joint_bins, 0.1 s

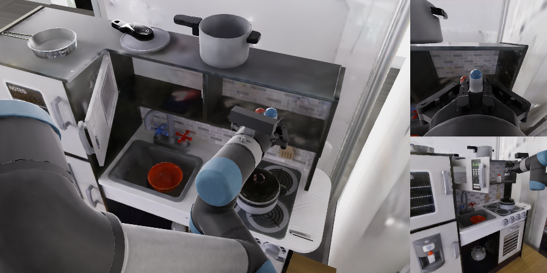R joints -222 -60 106 -210 -57 -9, 708 -282 285, 96 -14 -24, -15 -99 0, 31. Camera 66 -355 850, 67 25 -70, 35 -94 0

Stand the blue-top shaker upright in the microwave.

128 129 127 129 127 128 1
